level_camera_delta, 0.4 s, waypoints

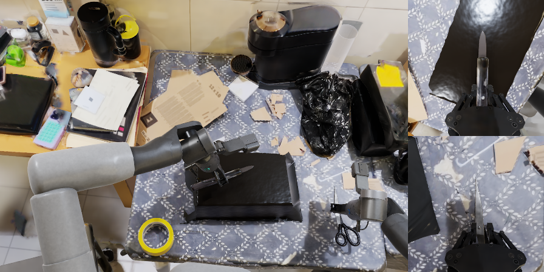R 449 1141 368, 5 96 27, 99 -1 -16, 20. L 76 1031 435, 30 95 11, 37 -1 -93, 20. Camera 1200, 2 87 48, 100 -2 0

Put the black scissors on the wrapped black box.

R496452503505493500480 L353503500501443501480
